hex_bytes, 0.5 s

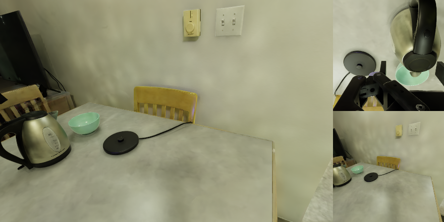R -536 160 471, 18 95 25, -86 2 52, 75. Camera 460, -3 45 89, 100 8 0

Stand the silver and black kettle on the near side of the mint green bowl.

7FD80A80A7F6803802248
